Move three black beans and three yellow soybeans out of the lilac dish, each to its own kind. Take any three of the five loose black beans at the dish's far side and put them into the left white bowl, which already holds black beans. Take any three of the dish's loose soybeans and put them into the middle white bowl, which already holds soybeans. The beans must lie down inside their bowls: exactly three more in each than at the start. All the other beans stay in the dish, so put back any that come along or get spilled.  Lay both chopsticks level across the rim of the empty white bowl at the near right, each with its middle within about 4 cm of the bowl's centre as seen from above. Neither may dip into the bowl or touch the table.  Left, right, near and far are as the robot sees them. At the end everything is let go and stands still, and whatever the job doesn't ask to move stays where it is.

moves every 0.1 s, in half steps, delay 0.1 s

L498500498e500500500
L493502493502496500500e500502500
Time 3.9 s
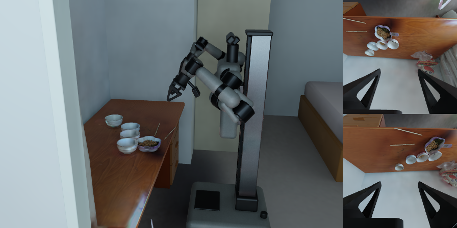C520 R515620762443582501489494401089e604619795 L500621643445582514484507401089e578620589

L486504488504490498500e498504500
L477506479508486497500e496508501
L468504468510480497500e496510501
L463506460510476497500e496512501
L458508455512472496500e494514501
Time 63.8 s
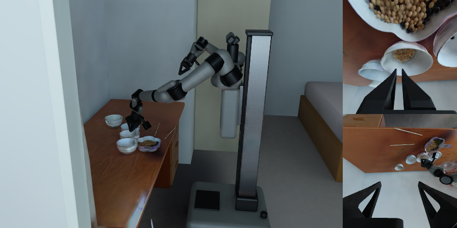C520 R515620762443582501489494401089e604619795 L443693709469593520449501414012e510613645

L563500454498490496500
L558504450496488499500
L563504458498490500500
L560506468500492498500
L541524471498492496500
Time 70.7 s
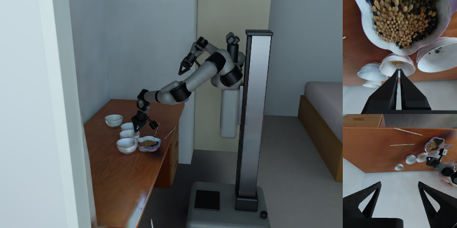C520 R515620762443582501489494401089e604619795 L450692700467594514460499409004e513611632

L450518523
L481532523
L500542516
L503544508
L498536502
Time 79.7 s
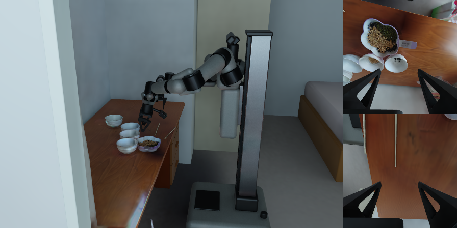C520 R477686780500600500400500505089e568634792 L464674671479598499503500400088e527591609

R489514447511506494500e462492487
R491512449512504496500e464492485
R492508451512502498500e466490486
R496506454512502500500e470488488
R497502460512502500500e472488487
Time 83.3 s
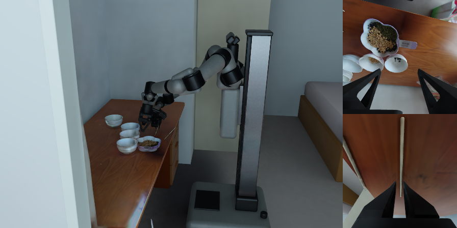C520 R480708756504597524400502509017e548626782 L464674671479598499503500400088e527591609

R496498497
R498500496
hold
hold
hold
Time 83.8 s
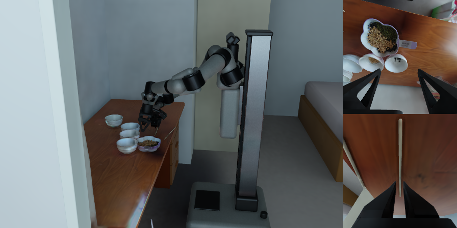C520 R479708756503597524400501509017e548626782 L464674671479598499503500400088e527591609

R500504498
R499510496
R499512494
R500512498
R502514500
R502512500
R500508500e494494497
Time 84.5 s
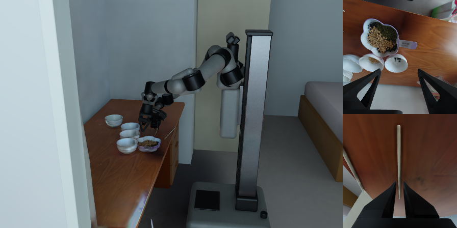C520 R479710755503597524400501509017e548626781 L464674671479598499503500400088e527591609

R500506502e492490497
hold
hold
R502502500500500498495
R502502500500500498495
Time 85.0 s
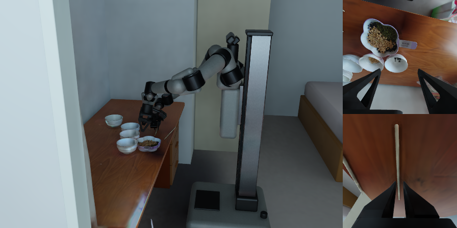C520 R478710755502597523400500510017e547626781 L464674671479598499503500400088e527591609

R502502500500500498493
R502500500500500500495
R502500500500500500495
R502500500500500500495
hold
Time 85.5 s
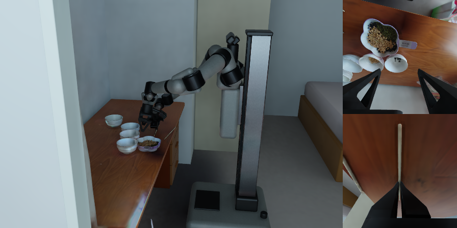C520 R478711755503597523400501510003e547626781 L464674671479598499503500400088e527591609

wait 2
R500490502500500500506
R500478500
R498452500
R499436506
R497428508
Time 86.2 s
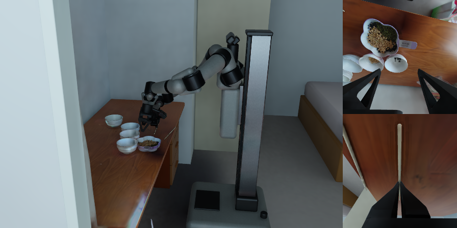C520 R479707754503597523400501509003e547623782 L464674671479598499503500400088e527591609

R497428508
R501446506e495450509
R501464506e494456503
R497480506
R493490507
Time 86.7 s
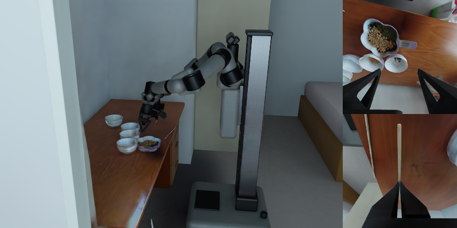C520 R479692754504597523400502509003e546612785 L464674671479598499503500400088e527591609

R499498504
R498500502
R499500504
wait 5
R494500497500494500500
R485498492500488500500
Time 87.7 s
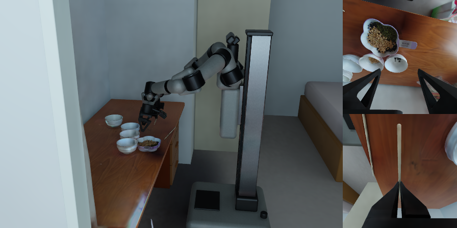C520 R478691755503597523400501509003e546611785 L464674671479598499503500400088e527591609

R470496484500476500500
R457492479502470502500
R450490468500464502500e475486481
R443488465501460504500e475486481
R445486467500460502500
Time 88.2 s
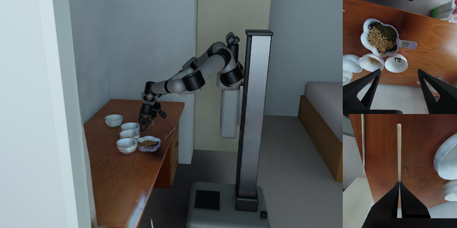C520 R471691751498597524401501486003e543610783 L464674671479598499503500400088e527591609

R451492464498460500500
R450492468500462502500
R442488471501462504500
R443486467501460504500
R443486465499462504500
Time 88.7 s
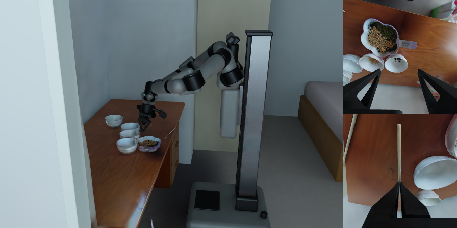C520 R460691744491597521412503453003e538610778 L464674671479598499503500400088e527591609

R445486467498462502500
R445486467500460502500
R445486465501460504500
R445486463501462504500
R447488464500464502500
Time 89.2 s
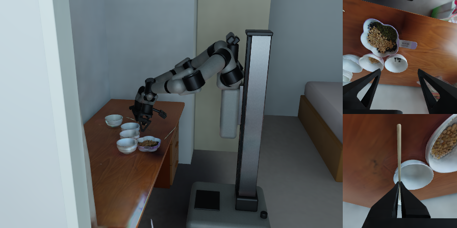C520 R449690739485597517430501428003e532610771 L464674671479598499503500400088e527591609

R453490466500466502500
R470492474498478502500
R479500477498484502500
R478508485500484502500
R484506486500488500500
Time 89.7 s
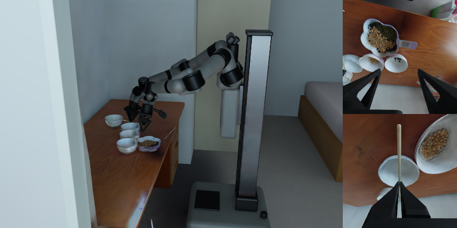C520 R440689734480597512449500414003e526610762 L464674671479598499503500400088e527591609

R494508485
R497512490
R497512494
R499516496
R499514492
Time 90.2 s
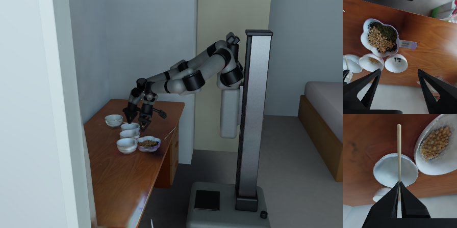C520 R437692733479597511453500412003e524611758 L464674671479598499503500400088e527591609

R499512492
R501512492
R501510494
R501506494500500500515
R499502494500500500515
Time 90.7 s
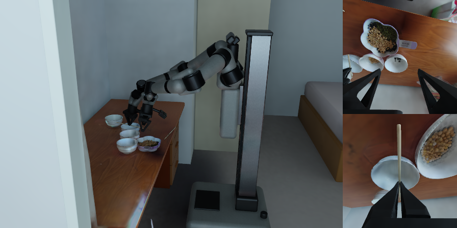C520 R438694733479597511453500412006e524612757 L464674671479598499503500400088e527591609

R499500494502498500509
R499500494
R499500494
hold
hold
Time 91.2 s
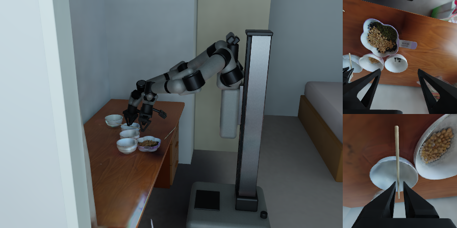C520 R437695732479597511454500411017e524612757 L464674671479598499503500400088e527591609

hold
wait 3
R500482500
R500466500
R520458501498512500500
R537452517500526500500
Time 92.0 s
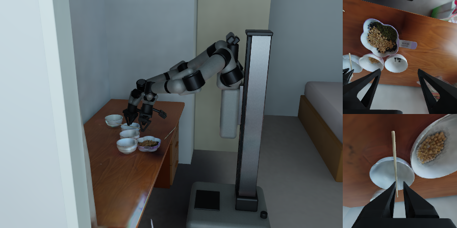C520 R438691730479597510453499412017e525612758 L464674671479598499503500400088e527591609

R554478527502536498500
R560498531504540499500
R566510528504540498500
R567510520499538496500
R567512522499538496500
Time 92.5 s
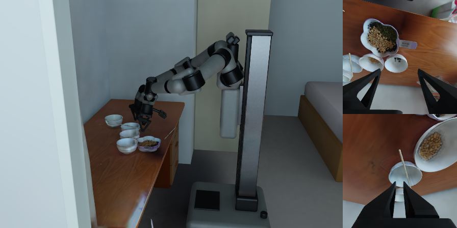C520 R449685732481597517430499429017e532609771 L464674671479598499503500400088e527591609

R569512521501540496500
R571514519501540496500
R571512515499538496500
R571512517499538496500
R571512517499540496500
